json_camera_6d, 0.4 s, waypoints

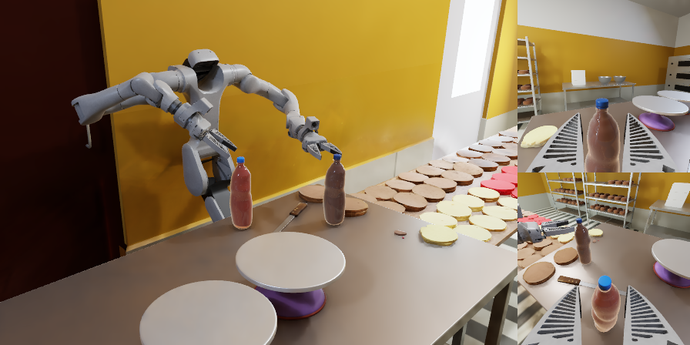R -107 -79 1701, 78 63 3, -23 33 -91, 77. L 273 -66 1784, 32 41 -85, -95 10 -30, 77. Camera 812, 0 -94 -34
{"right": {"position": [-0.107, -0.079, 1.701], "rotation": [0.588, -0.701, -0.403, -0.231, 0.332, -0.914], "gripper": 0.077}, "left": {"position": [0.273, -0.066, 1.784], "rotation": [0.039, -0.905, -0.425, -0.947, 0.102, -0.304], "gripper": 0.077}}

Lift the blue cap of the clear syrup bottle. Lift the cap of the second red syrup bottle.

{"right": {"position": [-0.062, -0.042, 1.703], "rotation": [0.587, -0.701, -0.405, -0.231, 0.335, -0.914], "gripper": 0.059}, "left": {"position": [0.297, -0.053, 1.730], "rotation": [0.023, -0.911, -0.411, -0.948, 0.111, -0.298], "gripper": 0.059}}
